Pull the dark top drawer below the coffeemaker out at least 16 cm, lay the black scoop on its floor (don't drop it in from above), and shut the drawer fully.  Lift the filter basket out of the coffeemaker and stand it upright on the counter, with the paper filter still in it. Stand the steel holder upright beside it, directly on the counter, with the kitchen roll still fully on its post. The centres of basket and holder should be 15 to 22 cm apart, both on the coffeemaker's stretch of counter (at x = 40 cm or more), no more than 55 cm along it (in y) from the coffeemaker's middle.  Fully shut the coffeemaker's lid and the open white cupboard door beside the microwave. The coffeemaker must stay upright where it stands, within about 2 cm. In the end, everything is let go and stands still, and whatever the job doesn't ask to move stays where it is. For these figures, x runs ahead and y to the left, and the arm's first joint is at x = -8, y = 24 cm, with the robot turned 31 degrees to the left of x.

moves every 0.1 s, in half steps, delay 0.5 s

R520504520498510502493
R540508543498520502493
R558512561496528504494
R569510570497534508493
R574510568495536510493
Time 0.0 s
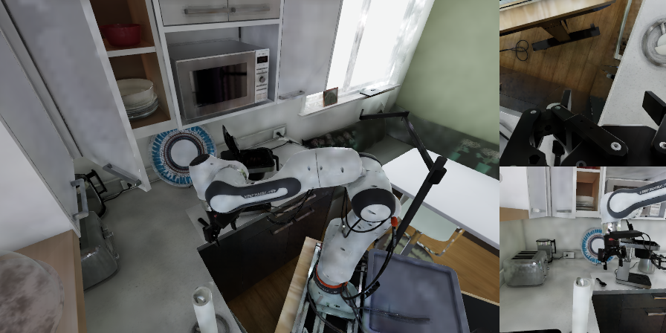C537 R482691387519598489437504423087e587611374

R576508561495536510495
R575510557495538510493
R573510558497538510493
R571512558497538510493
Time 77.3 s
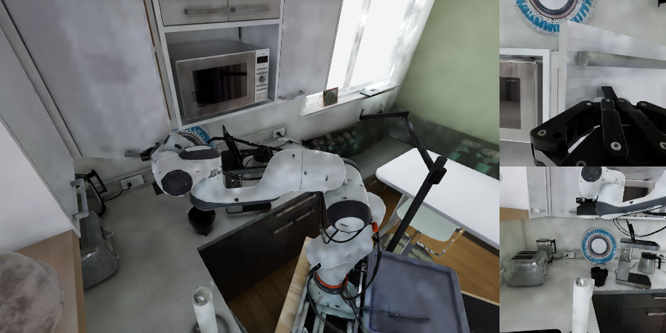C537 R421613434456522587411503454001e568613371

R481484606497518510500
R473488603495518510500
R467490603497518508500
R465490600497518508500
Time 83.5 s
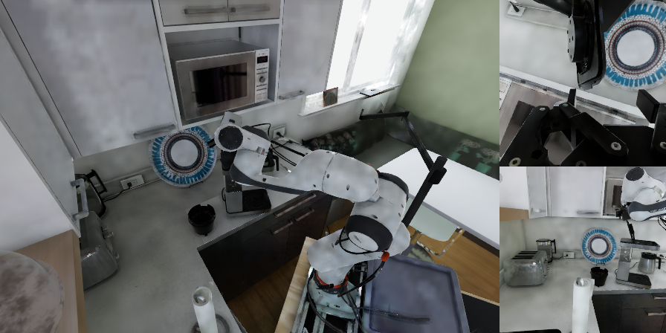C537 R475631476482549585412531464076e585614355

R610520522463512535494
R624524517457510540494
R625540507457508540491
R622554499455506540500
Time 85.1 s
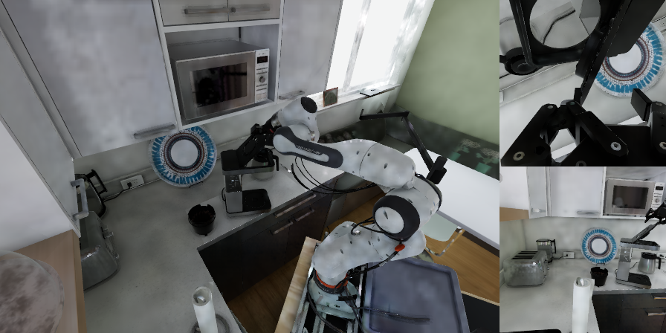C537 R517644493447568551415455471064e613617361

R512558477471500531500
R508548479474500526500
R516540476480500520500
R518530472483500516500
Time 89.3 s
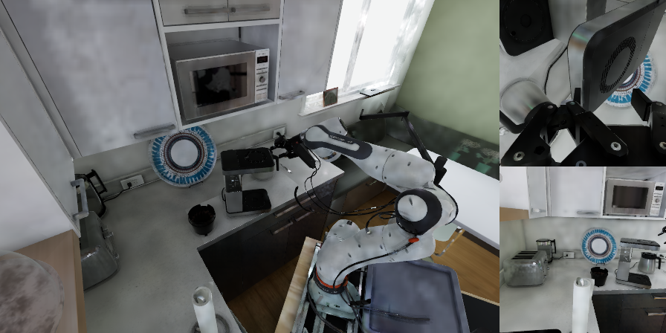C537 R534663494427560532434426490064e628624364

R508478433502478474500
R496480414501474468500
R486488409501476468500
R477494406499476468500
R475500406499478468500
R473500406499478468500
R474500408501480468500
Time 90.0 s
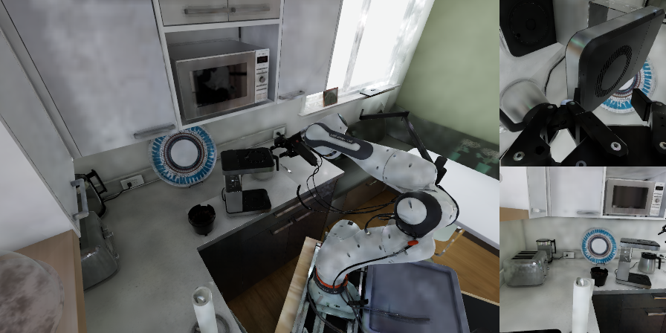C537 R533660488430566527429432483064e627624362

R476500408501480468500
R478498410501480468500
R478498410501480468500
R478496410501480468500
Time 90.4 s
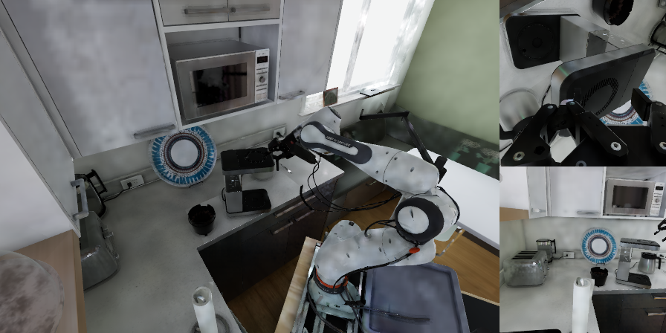C537 R526659475437576519422442474064e625623358

R478496412501480470500
R476496412501478470500
R476498412503478468500
R478498416503480468500
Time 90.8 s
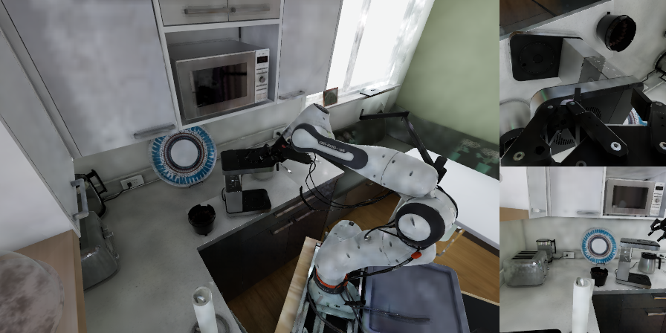C537 R518659460448585513418455464064e623623357

R478498416503482470500
R479498418503482472500
R481498419504482474500
R483498419506482479495
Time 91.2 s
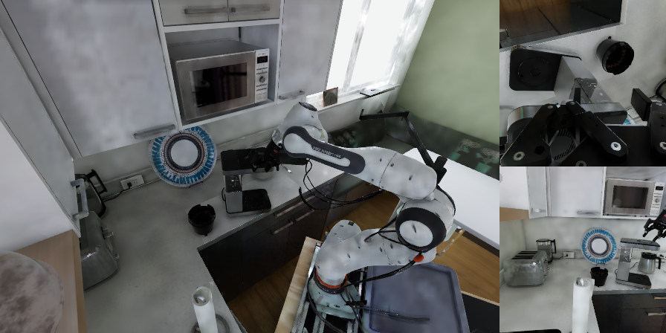C537 R511659446458591508418466454064e622622356

R483496419509482485495
R485496419509484489500
R488496415509484493500
R490498413510484495500
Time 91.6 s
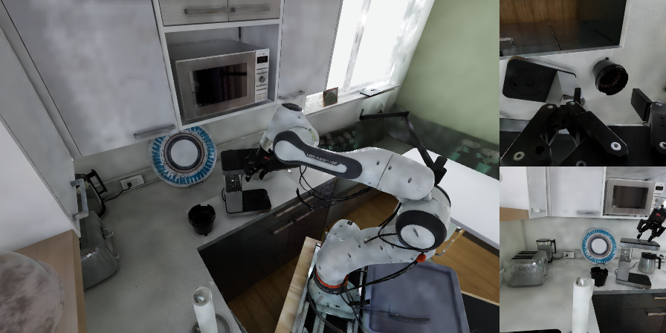C537 R505660432468594505420476445064e620621357

R494498410510484497500
R496502408510484497500
R495504404508484497500
R495508404508486499500
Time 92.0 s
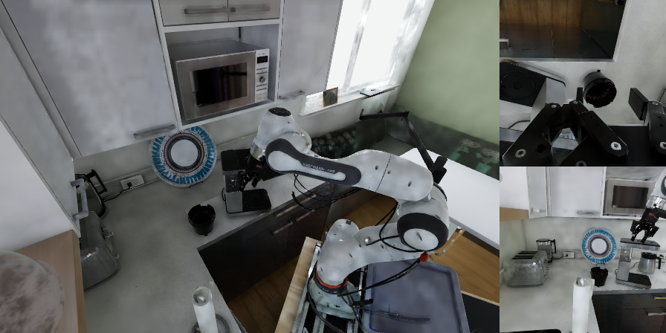C537 R499660420471595506425481436059e621621357

R495508404506486499494
R494508406506486499494
R494508408506486501500
R492508408508484501500
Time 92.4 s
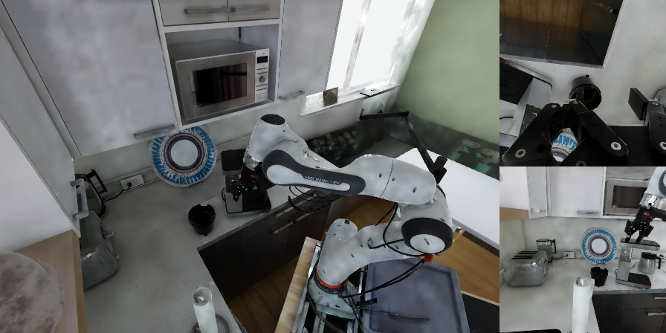C537 R494660408471596508431485430059e622622357

R488506411508484503500
R486506411508486503500
R484504413508486503500
R482504413506486503500
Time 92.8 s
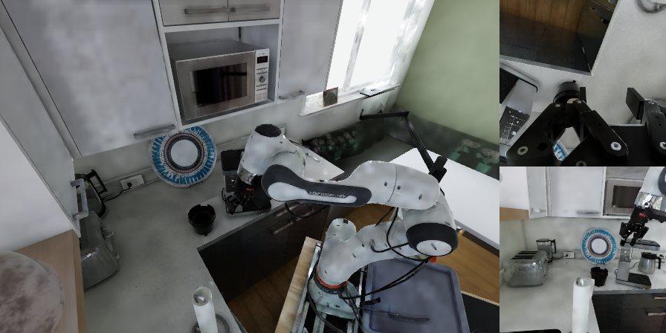C537 R491661393472596508437488423053e623623357

R478502414506486503500
R474500412506484501494
R472500412506484501494
R470498412506484501500
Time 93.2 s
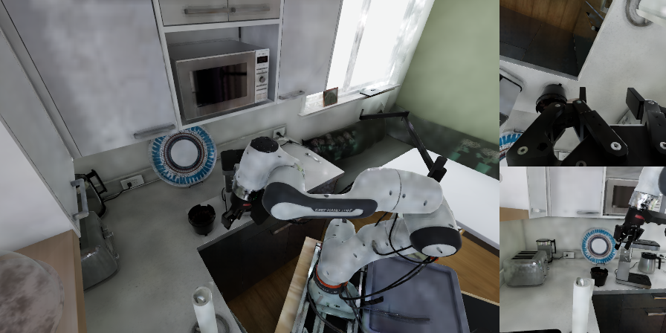C537 R488662379471595510444492418053e624623357

R468498411506484501500
R468498411506484501500
R468496411506484501500
R468500411506488501500
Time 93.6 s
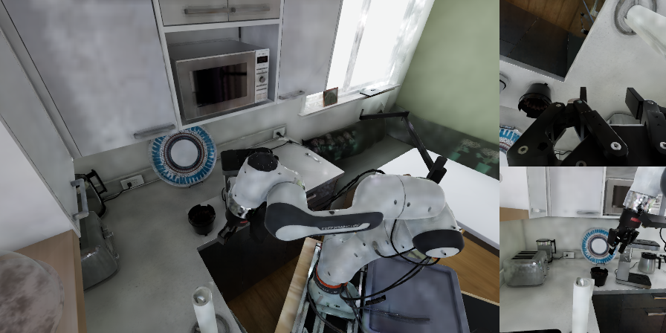C537 R484664365470595511452495413047e623622357

R466502413504490500500
R467504421504492500500
R473500446504496502500
R474500460
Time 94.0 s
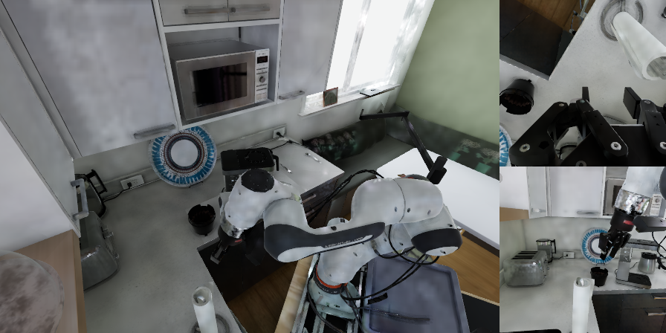C537 R480665351469594511460498408047e619621358

R477500470
R480500476506502501500
R480498482506502501500
R481496490506502503500
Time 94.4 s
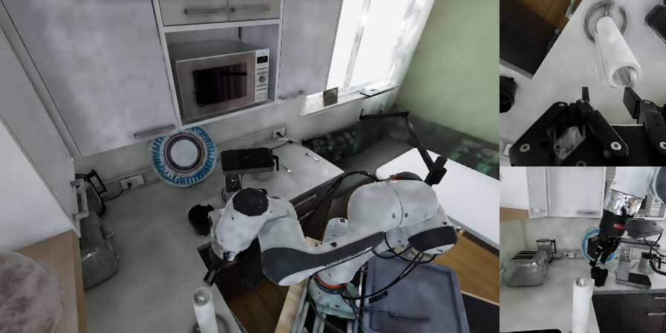C537 R476667337469594510465498406047e614619358

R482494496506504503500
R482494500508504503500
R484494499509504505500
R484492499509504505500
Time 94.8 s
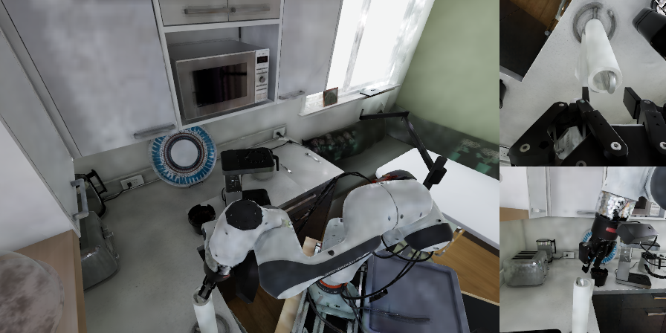C537 R474669331469595508466498406047e610617358

R484492501509504505500
R487490507508504503500
R489488513508504503500
R491488517508502503500
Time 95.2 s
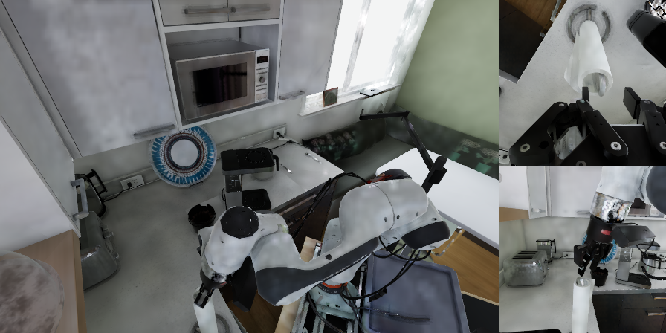C537 R472671327469595508466497406047e607616358

R492488519508502503500
R494488519509502505500
R494488519509502505500
R495488514506504503500
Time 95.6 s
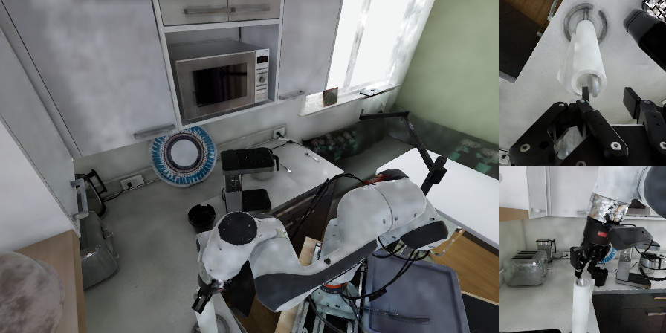C537 R472671325469595508466497406047e606616358

R499492510504502504500
R501496506
R502498504
R504500504
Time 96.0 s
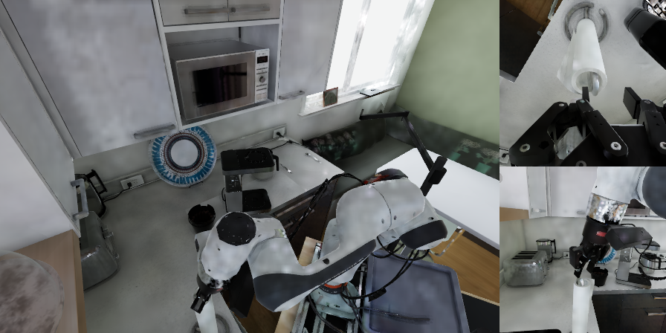C537 R471671326469595510466498406047e606616358

R504500502
R504500502
R504502502
R502502502
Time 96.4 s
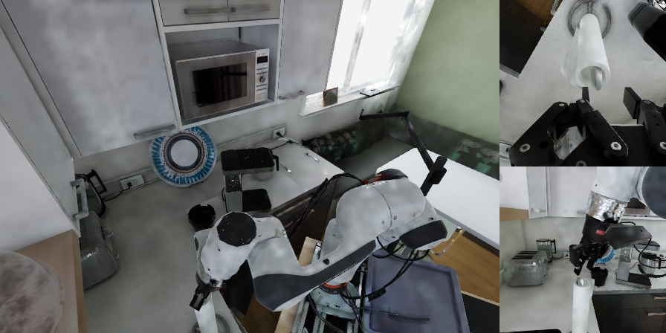C537 R470670327468594511465500406047e606616358

R502504502
R502504502
R502504502
R502504502
hold
